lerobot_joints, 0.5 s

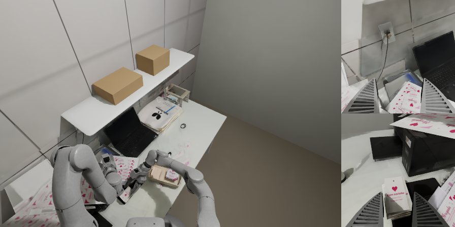R joints 12 -11 -87 -63 24 1 70, 353 196 79, -46 55 -69, 77 64 0, 64. L joints -96 10 170 -163 -164 -74 57, 469 353 328, 70 52 -49, 49 -85 -20, 99. Camera -63 -61 1311, 70 -3 -72, -1 -100 3
{"right_j1.pos": 12.1, "right_j2.pos": -11.4, "right_j3.pos": -86.7, "right_j4.pos": -62.8, "right_j5.pos": 23.8, "right_j6.pos": 1.2, "right_j7.pos": 70.4, "right_grip.pos": 54, "left_j1.pos": -95.9, "left_j2.pos": 9.6, "left_j3.pos": 169.9, "left_j4.pos": -163.2, "left_j5.pos": -164.3, "left_j6.pos": -74.5, "left_j7.pos": 56.6, "left_grip.pos": 83}

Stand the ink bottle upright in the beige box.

{"right_j1.pos": 19.7, "right_j2.pos": -16.6, "right_j3.pos": -88.9, "right_j4.pos": -71.6, "right_j5.pos": 31.0, "right_j6.pos": -3.5, "right_j7.pos": 70.7, "right_grip.pos": 60, "left_j1.pos": -95.9, "left_j2.pos": 9.6, "left_j3.pos": 169.9, "left_j4.pos": -163.2, "left_j5.pos": -164.3, "left_j6.pos": -74.5, "left_j7.pos": 56.6, "left_grip.pos": 83}
